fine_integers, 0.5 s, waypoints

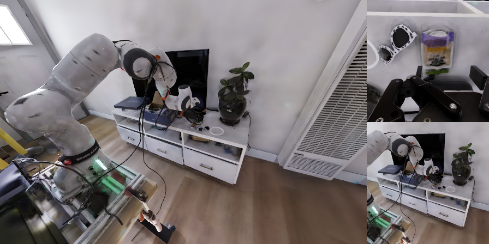R 695 -198 583, 34 1 -94, -4 100 0, 80. Camera -98 -589 1121, 72 44 -54, 48 -87 -7
69499,-19829,58272,-493,27932,109,8022

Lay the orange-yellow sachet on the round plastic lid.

70318,-21256,57127,-1743,27791,332,8024
